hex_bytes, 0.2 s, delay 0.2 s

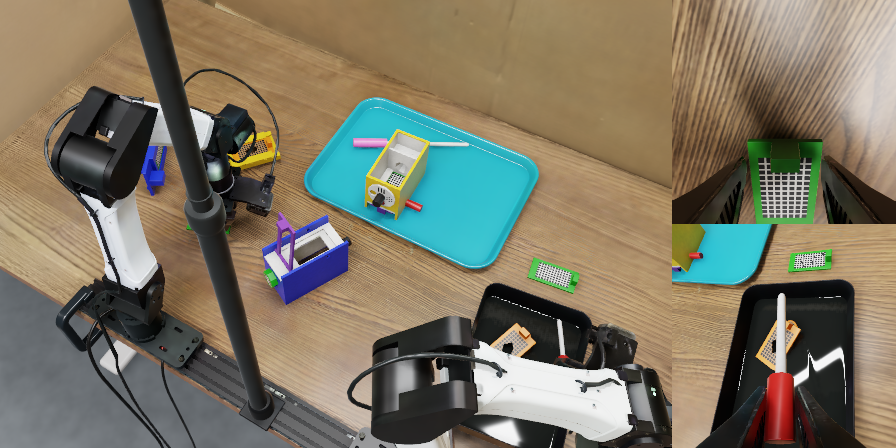R 311 886 357, 1 69 73, 93 27 -27, 15. L -218 1041 729, -1 100 0, -10 0 -100, 44. Camera 1067, -1 83 56, 100 1 0

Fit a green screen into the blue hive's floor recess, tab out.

800800800800800800FFF8047F881B80080080081F
